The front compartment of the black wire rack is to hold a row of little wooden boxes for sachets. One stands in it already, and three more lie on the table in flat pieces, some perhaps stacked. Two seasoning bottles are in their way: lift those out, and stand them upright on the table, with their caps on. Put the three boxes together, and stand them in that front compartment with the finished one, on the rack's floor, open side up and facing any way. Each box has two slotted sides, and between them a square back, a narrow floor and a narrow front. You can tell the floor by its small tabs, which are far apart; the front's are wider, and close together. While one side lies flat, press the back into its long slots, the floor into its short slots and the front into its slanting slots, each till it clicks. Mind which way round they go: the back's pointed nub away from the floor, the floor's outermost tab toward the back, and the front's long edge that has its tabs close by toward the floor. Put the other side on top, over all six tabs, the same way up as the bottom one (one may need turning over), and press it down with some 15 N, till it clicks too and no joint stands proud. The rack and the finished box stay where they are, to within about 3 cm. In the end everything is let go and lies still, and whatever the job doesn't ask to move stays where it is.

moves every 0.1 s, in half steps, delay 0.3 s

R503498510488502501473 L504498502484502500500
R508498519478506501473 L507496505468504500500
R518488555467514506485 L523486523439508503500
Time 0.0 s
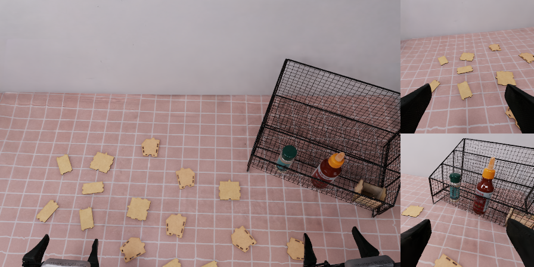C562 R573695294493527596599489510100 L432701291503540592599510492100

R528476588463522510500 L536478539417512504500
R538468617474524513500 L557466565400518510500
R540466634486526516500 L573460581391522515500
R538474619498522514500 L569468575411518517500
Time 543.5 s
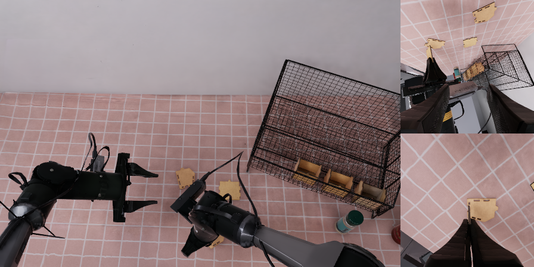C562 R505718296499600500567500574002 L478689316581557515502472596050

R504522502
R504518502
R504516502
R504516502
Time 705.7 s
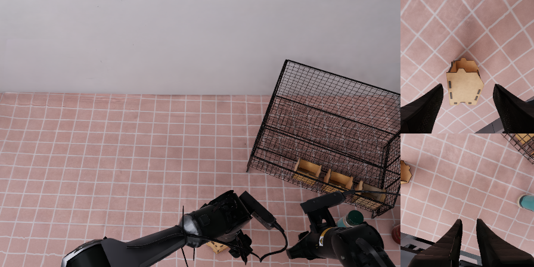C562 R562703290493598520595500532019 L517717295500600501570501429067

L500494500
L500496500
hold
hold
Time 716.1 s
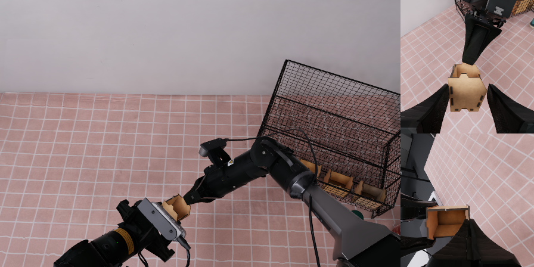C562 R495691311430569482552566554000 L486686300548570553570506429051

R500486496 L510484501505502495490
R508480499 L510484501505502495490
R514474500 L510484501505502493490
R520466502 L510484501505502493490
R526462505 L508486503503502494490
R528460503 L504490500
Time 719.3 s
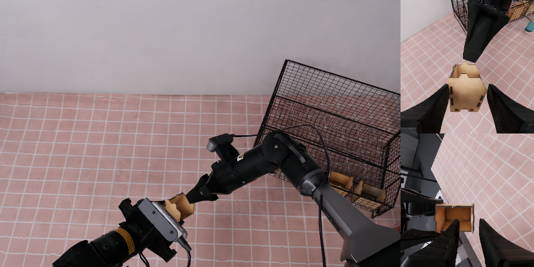C562 R498686311427565480548570553026 L488684300551567553569505427051

R475530493
R480526496
R486520498
R490516499
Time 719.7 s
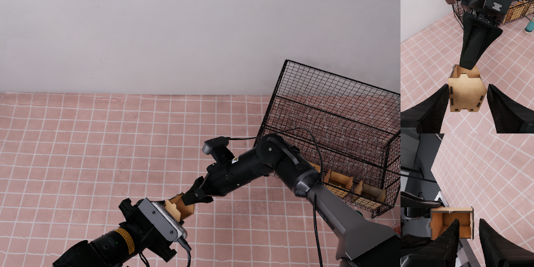C562 R495689311427565480548570553026 L488684300551567553569505427051

R494514497
R494514497
R494514497
R494514499
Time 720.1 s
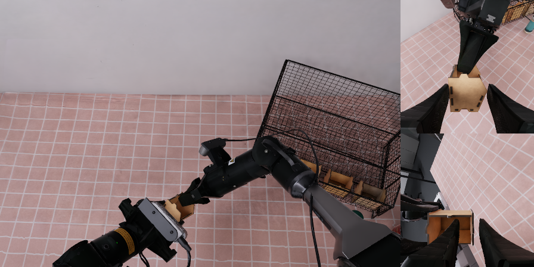C562 R494690311427565481549570553026 L488684300551567553569505427051

R494512499
R496508500
R498504500
hold
hold
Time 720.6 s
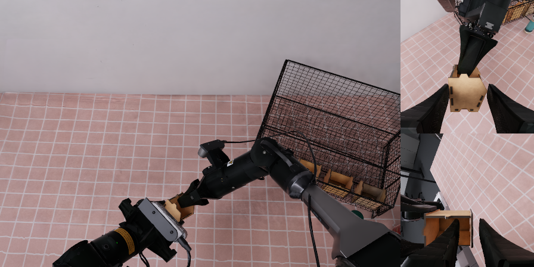C562 R493691310427565481549570552026 L488684300551567553569505427051

hold
R502500498500498500488
R504502498500498500488
R504502498500500500487
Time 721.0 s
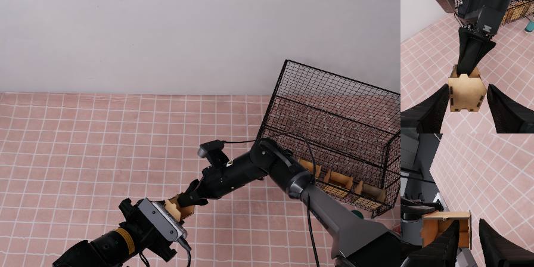C562 R493692311427565481549570552026 L488684300551567553569505427051

R502500498500500500493
hold
hold
hold
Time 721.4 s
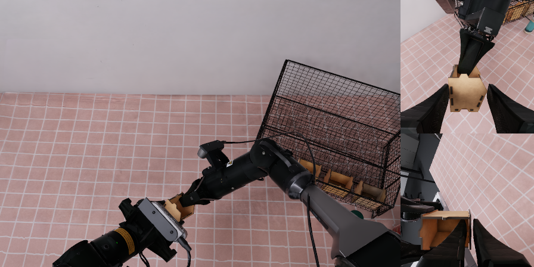C562 R493692310427565481549570552006 L488684300551567553569505427051

hold
R500498500500500500494
R500498500500500500494
hold
hold
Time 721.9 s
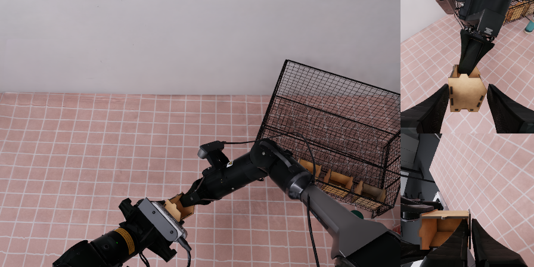C562 R493692310427565481549570552002 L488684300551567553569505427051

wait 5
L500500500500500500520
L500500500500500500520
L500500498500500500514
hold
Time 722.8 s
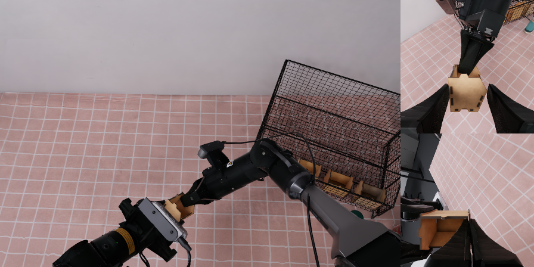C562 R493692310427565481549570552002 L488684301551567553569505427056

hold
hold
hold
hold
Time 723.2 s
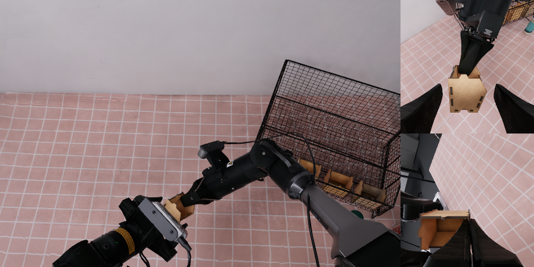C562 R493692310427565481549570552002 L488683301552567553569505428070

hold
L489492491
L480482481
R506498503500502498499 L446486463491496511500
R513498506500504496499 L415496449481490520500
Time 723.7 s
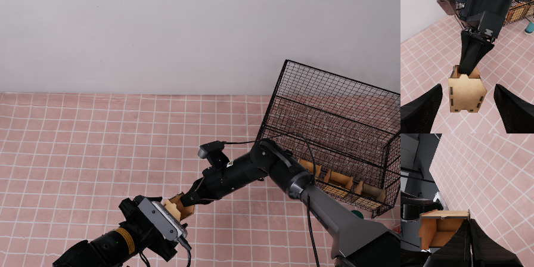C562 R493692310427565481549570552002 L488683301552567554569505428070

R553496525498516480499 L381514437466482534500
R592492541500530464499 L357530432455474541500
R631488562500548448499 L371530438455474539500
R652488573501560440499 L398526443460478531500
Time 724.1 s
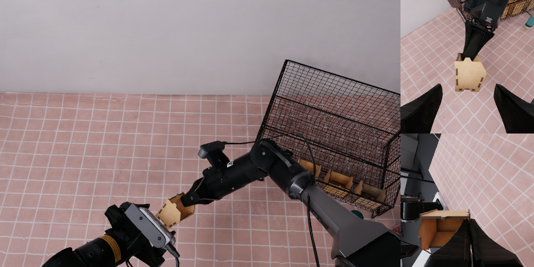C562 R495692311428567481551569551002 L477681294544574550572505430070

R660490576503568438499 L444514463476488517500
R660490574505572440499 L475506477487496506500
R659490572509576443499 L494500487
R657488571513578445499 L499500492
